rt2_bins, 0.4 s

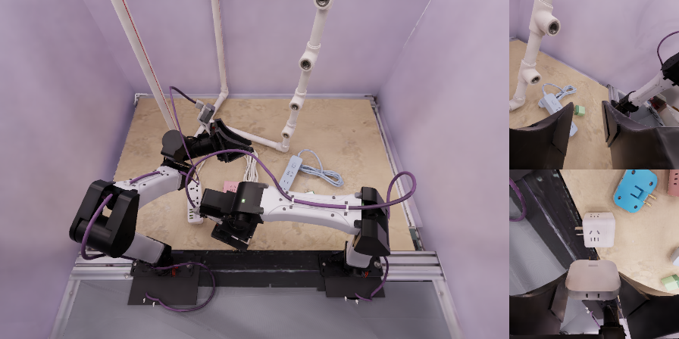R 66 36 136, 1 18 -98, 93 -37 -6, 65. L 293 27 275, 21 -96 18, -86 -9 50, 43. Camera -108 10 855, 48 0 -88, 0 -100 0

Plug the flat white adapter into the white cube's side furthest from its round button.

0 128 128 126 127 127 129 188 128 128 128 128 128 128 128
